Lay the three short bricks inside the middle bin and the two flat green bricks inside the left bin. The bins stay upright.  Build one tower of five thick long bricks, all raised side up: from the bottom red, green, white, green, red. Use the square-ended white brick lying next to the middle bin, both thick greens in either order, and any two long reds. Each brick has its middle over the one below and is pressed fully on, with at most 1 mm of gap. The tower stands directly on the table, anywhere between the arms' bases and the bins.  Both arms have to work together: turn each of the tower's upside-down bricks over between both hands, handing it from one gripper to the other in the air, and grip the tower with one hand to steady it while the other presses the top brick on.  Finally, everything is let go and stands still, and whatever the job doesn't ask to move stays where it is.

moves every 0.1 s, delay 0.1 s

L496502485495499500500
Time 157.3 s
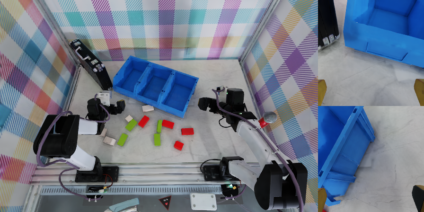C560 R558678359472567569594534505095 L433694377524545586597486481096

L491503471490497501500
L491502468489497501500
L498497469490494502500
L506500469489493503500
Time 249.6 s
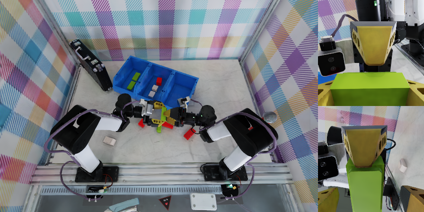C560 R500668336401498512500598517067 L503666336599504488487517402063

R496496504
R496494504
R496494504
R496495503
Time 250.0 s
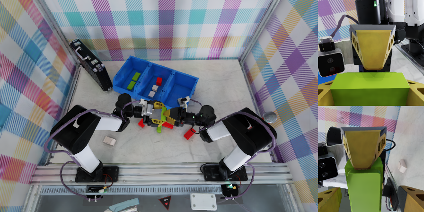C560 R499668336401497512499598518063 L503666336599504488487517402063

R497497502500499501492
R499498500499499500492
R500499500499500500495
hold
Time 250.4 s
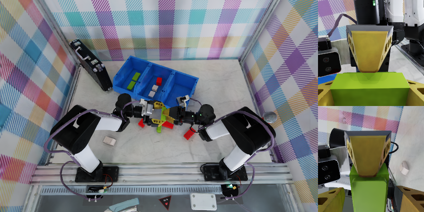C560 R498667337401496512498598519056 L503666336599504488487517402063

hold
hold
R500501499500500500489
R500500499500500500489
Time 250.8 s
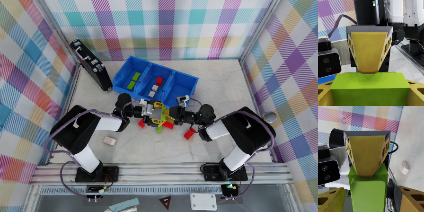C560 R498667337401496512498598518053 L503666336599504488487517402063

R500501499500500500460
R500501500500500500460
R500501500500500500470
R499501500499500499470
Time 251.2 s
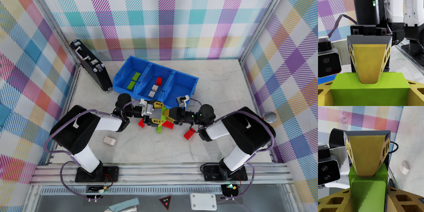C560 R498667337401496512498598518031 L503666336599504488487517402063

R499501500499500499470 L500500500500500500524
L499500500500500500524
R499502499 L498500498500501500521
R499503498499498499490 L498501496500502500500
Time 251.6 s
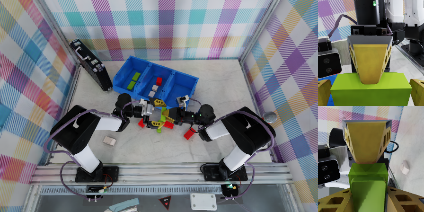C560 R498667337401496511498598518031 L503666336599504488487518402085

R512512496495499495490 L490501497
R524520494492501492490 L481502498
R527522492491501492490 L479503498
R527521489491502488490 L485506496498502501500
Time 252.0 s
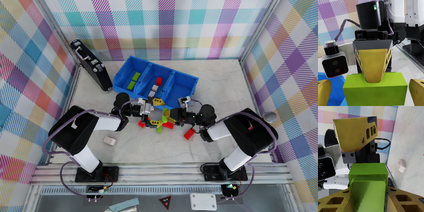C560 R503670337401501515503599512031 L500664338599503490489520403085

R522521484489501485490 L492509493497502501500
R521521481488502481490 L496510492496502502500
R520528481484504478490 L496510492496502502500
R519537483480506475490 L496512492496502502500
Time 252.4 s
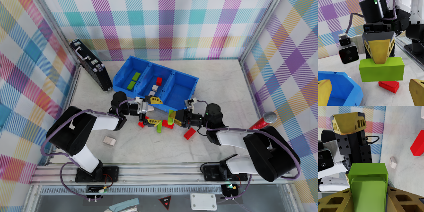C560 R508670334402511518513599509031 L499664338599503489489521403085

R519539487478508473490 L495514491496503503500
R520534489480508473490 L485522495494500505500
R520530487481508473490 L474530499492498508500
R521528484482507473490 L468536505490494510494
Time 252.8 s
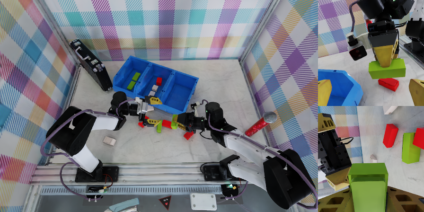C560 R513677331411539523537592488031 L496666340600505492491519402085

R521526483482507473490 L468538507490493511494
R522524484483508473490 L471537508490493511492
R523522484484508473490 L472535510491492511500
R524519484484508474490 L472534512491492511494
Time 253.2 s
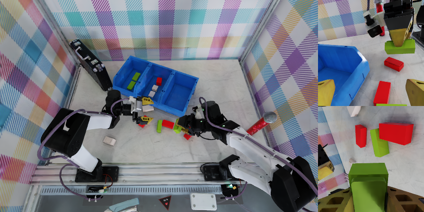C560 R518683327425563521557577471031 L487674346599514502500514401076

R525517486484509474490 L473533514492491510500
R526516486484509474490 L473534515492491510494
R526518485482510474490 L473537514491491510500
R527518484481511474490 L472539514490491510494
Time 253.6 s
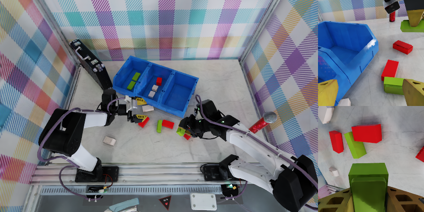C560 R522685325441578519569561462031 L479679351597522511509511401070

R527517484482512473490 L472541514489491510500
R524513492484514474490 L472539513488491510494
R521510499487517474490 L473537513489491509495
R517508504489518476490 L473536512489491508493
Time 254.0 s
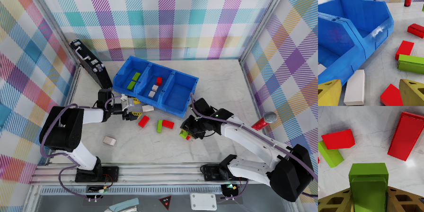C560 R526688325464593512576536446031 L470687359592533522520508402062

R514507506491517478490 L473537510489491507500
R515510500489515479490 L476541506487492507494
R517511496488513480490 L480541502487493506500
R517510491488510483490 L487536498488495504500
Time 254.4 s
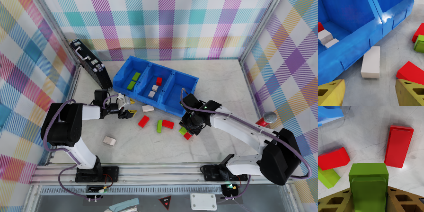C560 R527690328482598510573520435031 L462696364586542529530504405054

R520513490489509484490 L499526498491497502500
R522514490489508485490 L508518499494499500500
R522515491489508486490 L513513500496500499500
R520512491490507488490 L513511500497501498500
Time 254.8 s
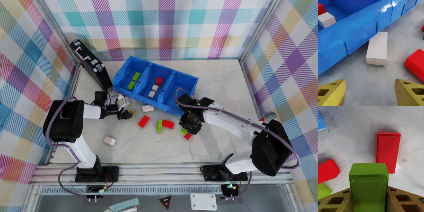C560 R529693328491599505571510430031 L461699365584545530533502406054

R517510492492505491490 L509510499496501497500
R515509493494503493490 L505510498496500497500
R515511493494503494490 L504510497496500498500
R514513494494502494490 L504510496496500498500
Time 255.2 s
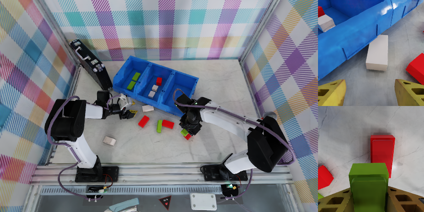C560 R530695328495600503570505429031 L463699366584545531533503406054

R514516494494502494490 L503511495495501498500
R514516493495501494490 L503511494495501498500
R513513493495501495490 L503510494495501498500
R512510494496501495490 L503505495497501498500
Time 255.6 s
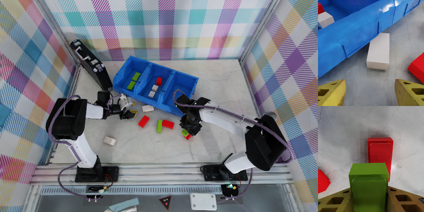C560 R531697328497600502570503428031 L463702366584545530533501406054

R511509495496501496490 L503502496
R511509494496501496490 L502500496
R511509494495501495490 L501501496
R510508494496501496490 L501501496
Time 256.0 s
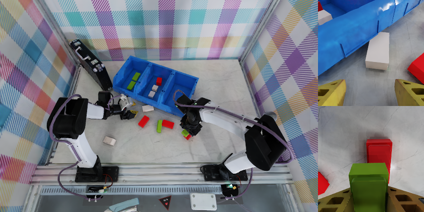C560 R532698328497600501569502428031 L464702366584545530533500406054

R507505495497500497490 L501501496
R506502495498500498490 L500501497
R503500497 L500501497
R503499497
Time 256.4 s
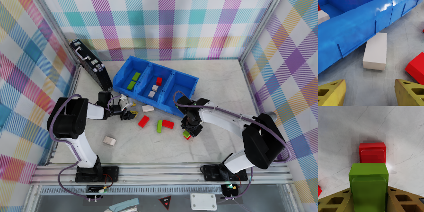C560 R533699327499600499569500428031 L464702365585544529532499405054

R503499497
R502499497
R502499497
R502499498
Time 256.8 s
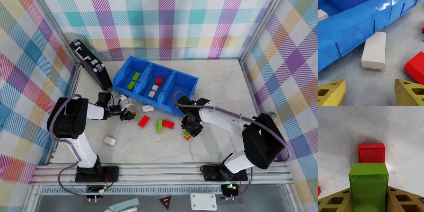C560 R533699327500600499569499428031 L464702364585544529532499405054

R501499498
hold
hold
hold
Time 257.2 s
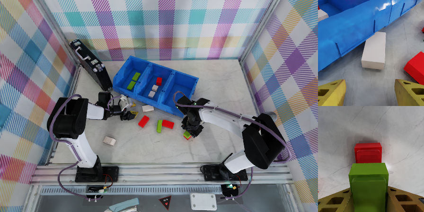C560 R534699326500600498569498428031 L464702364585544529532499405054

hold
R501502502
R502504503
R502506504501499500490
R502508505
R501509506
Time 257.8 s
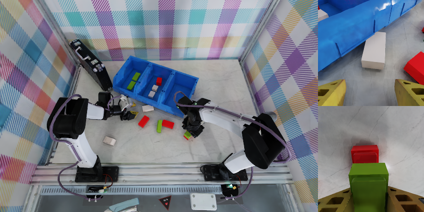C560 R535700326501600497569497427031 L464702364585544528532499405054

R500509508503499501490
R497507509503499502490
R495505510504499502490
R494504510504499503490
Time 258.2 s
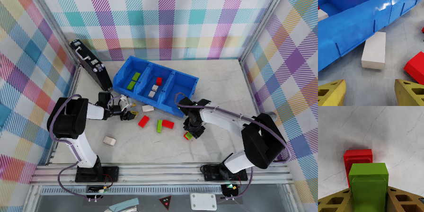C560 R537701326502600496569496428031 L464702364585544528532499405054

R494504509503499503490
R495504508503499502490
R494503509503500502490
R495503507502500502490
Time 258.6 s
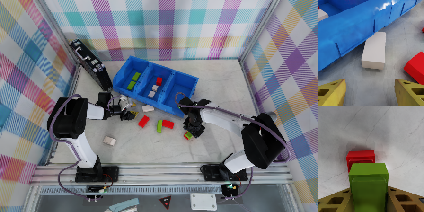C560 R536701327502600498570497428031 L464702364585544528532499405054

R496503505
R498501503
hold
hold
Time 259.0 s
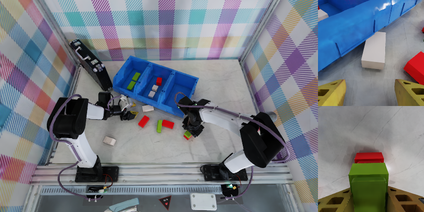C560 R535702328500600499570499428031 L464702364585544528532499405054

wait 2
R501503499
R501505499
R501507499
R500507500
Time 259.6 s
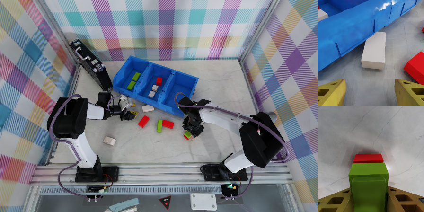C560 R536703328501600499570499428031 L464702364585544528532499405054

R499506500
R499506500
R499505500
R499506500
R499506500
R499506500
R500505500
R500505500
R499509500
R499512500
R500513500
R500516499
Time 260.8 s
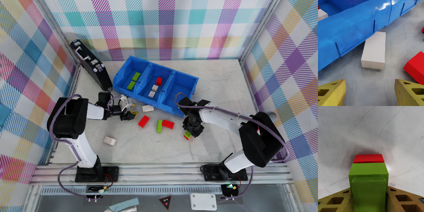C560 R536704328500600499570499428031 L464702364585544528532498405054

R500516499
R501519498
R500518498
R500518499
R500517500
R500518499
R500518499
R500518499
R501518499
R501518498
R500518499 L508503506501499500500
R500518499 L515506512501497500500
R500518499 L522508515502497500500
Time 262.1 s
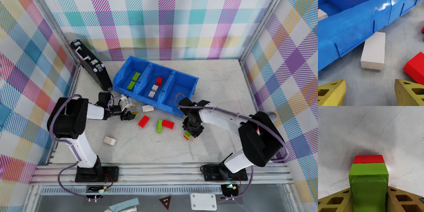C560 R536704328500600499570499428031 L466702365585544528532499405054

R500518499 L523512517502497500500
R500518499 L519515514501497501494
R500518499 L516514512501497501494
R500518499 L510509511501498500500
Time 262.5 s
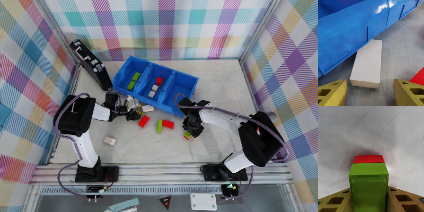C560 R536704328500600499570499428031 L473705365585545527531498405049

R500518499 L505508510
R500518499 L501507510
R500518499 L501506510
R500518499 L501506509
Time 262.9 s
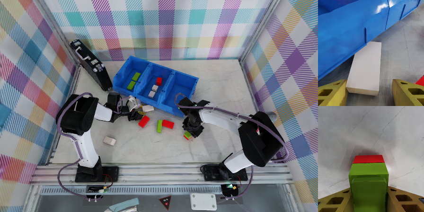C560 R536704328500600499570499428031 L474705365585544527532498405049

R500518499 L501506509
R501518499 L500506509
R500518499 L500506509
R500518499 L501505508
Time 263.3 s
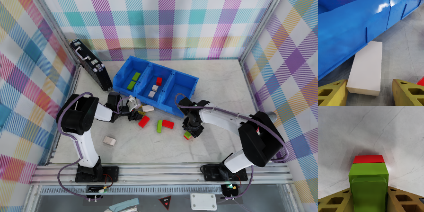C560 R536704328500600499570499428031 L474707365585545528532497405049

R500518499 L501501507
R501518499 L501499505
R501518498 L501499502
R501518499
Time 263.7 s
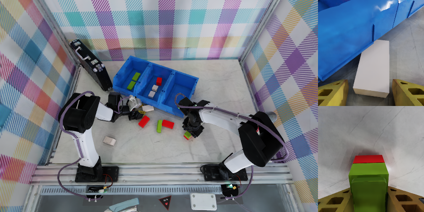C560 R536704328500600499570499428031 L474707367585544529533499406049

R500518499
R500518499
R500518499
R500518499
R502518497 L500500499
R503518494497500498490
R501503499499500500490 L500500500499500501460
R499488503501501501490 L500500500500500501460
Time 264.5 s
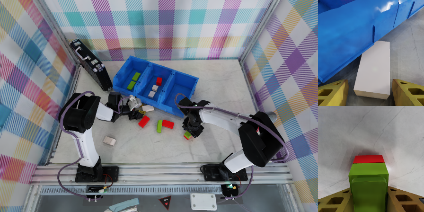C560 R536704328500600499570499428031 L475707367585544529533499406033

R499489502 L500500500500500500468
R497489505502500502536 L500500500500501500468
R495489507503500503536 L501500500500501500468
R497489503502500502530 L492499491
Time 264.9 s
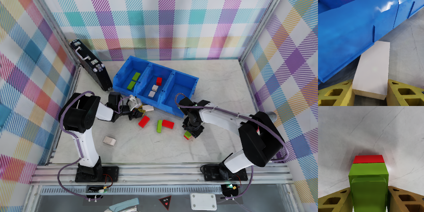C560 R536704328500600499570499428064 L475707367585544529533499406033

R499489499500500501500 L482498483
R497474500501500502500 L478501475498501500490
R495459501503500503500 L475504468495501500490
R489451503509499509500 L481492471491500498490
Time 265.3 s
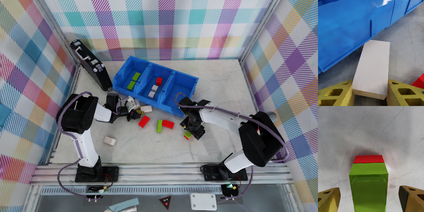C560 R535701329500600500569500428065 L470707364584545530534499406033

R486450502514499513500 L487480473488499497490
R485461499516498516500 L498468477483497492490
R481471498517498517500 L508459481481496486490
R478479500518497518500 L513463483478496482490
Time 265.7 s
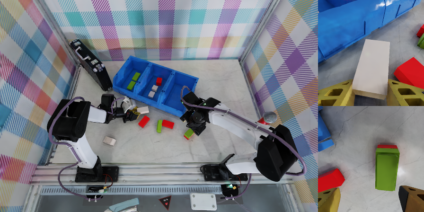C560 R533689330487598516570520431065 L468699361585544529537489408033

R473480505520498520500 L516468483477496480490
R469476511522498523500 L516472482476496480490
R468473513523499524500 L514471484478496481490
R467471515524499525500 L512468487479496481490
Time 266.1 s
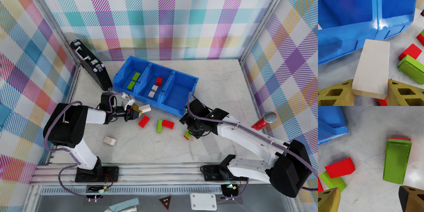C560 R529688330475592529568538437065 L472694358589539525540465415033

R466468516525498526500 L512466488481496481490
R466466517526499526505 L512467487481496481490
R466463518527499526505 L512467486481496481490
R466460518528499527500 L511466487482496481490
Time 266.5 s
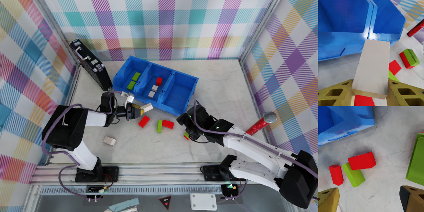C560 R522686331457578546561562450070 L476688356592530524538438431033

R466457519528499528500 L511465488482495481490
R466454519529499529500 L510465489483494481490
R466450519529499530500 L509465491483493482490
R466447518530499530500 L508467491484493482490
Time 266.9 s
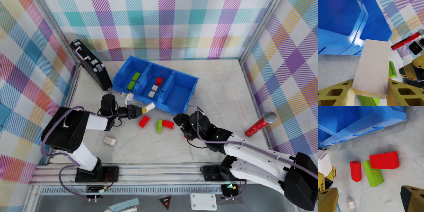C560 R516685334445560558550580466070 L479682353595521524530419450033

R466444517530499531500 L507469492484493483490
R467446515531498531500 L506471491485493484490
R468444513532497531500 L506473491486493485490
R470445512531497530500 L506473490487493486490
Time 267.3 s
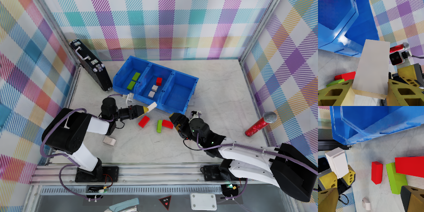C560 R509683337436541566538591480070 L482679351596514525522408468033

R470444511531497529500 L506473490487493486490
R474442512527498526500 L504473494490493487490
R479441511522499523500 L502475497493494489490
R484440510518499520500 L500477500495494490490
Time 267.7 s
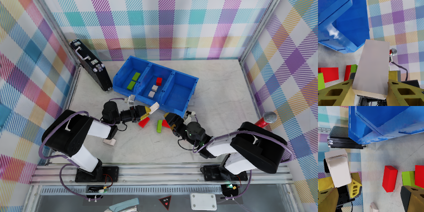C560 R502683342431521569526597497070 L486675348596509527512402487033

R485447510515499517500 L499479500497494492490
R485456509512499514500 L499480499498495492490
R487464507510499511500 L498482498500496494490
R489466504509499510500 L500482498499496493490
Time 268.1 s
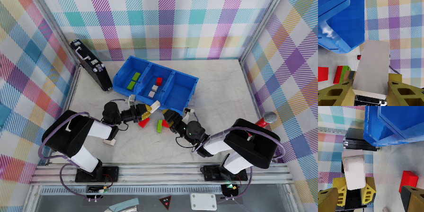C560 R499677344430512570519598502070 L487673348596506529508400496033

R491467503509499510500 L502482497497496492490
R492468503509499509500 L501483497498496493490
R493469503508499509500 L498485498501496495490
R493469502508499509500 L495486499503496496490
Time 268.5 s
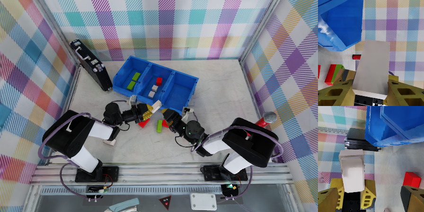C560 R499677344430511570519598503070 L488672348595505530504400503033

R492469502508499509500 L495486499505497496490
R494471502508499508500 L495486498505497497490
R497479501506499506500 L496487498506497497490
R499487499503499504500 L496488498505498498490
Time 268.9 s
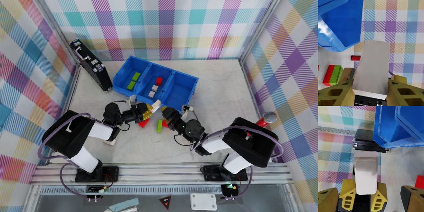C560 R497671345429503571513599509070 L488671348595503531503400502033

R499493499 L498491499504499498490
R499496499 L499496500
R499497499
R499498499
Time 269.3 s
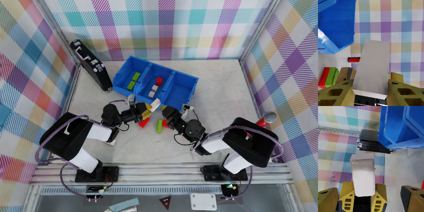C560 R497670345429501571512599510070 L487668347595500532501400498033

R500498499 L500503500
R500498499 L499503500
R500498499 L500503500
L500503501
